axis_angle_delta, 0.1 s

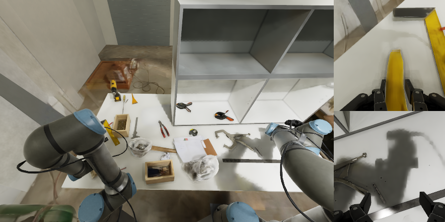R 432 -748 160, 33 -8 -94, -24 -97 0, 87. L 432 537 19, 43 36 -82, 64 -77 0, 38. Camera -88 1 966, 69 2 -73, 4 -100 1

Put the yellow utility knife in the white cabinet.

right position: 0.0 0.0 0.0; rotation: 0.28 0.21 -0.94 0.1; gripper: 8.7
left position: 0.0 0.0 0.5; gripper: 0.0
